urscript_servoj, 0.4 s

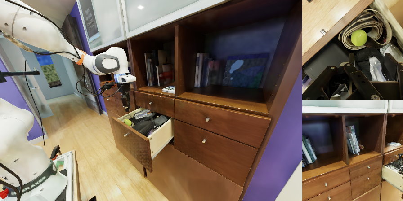R joints -3 -14 8 -137 -2 122 40, 453 30 -77, -2 -6 -100, 53 84 -6, 53. Camera 237 -523 188, 55 75 -36, 79 -61 -8
servoj([-0.0543, -0.2405, 0.1411, -2.3862, -0.0415, 2.1273, 0.6913])
rq_move(100)

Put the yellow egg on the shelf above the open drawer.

servoj([-0.0745, -0.1756, 0.1571, -2.3450, -0.0446, 2.0655, 0.8947])
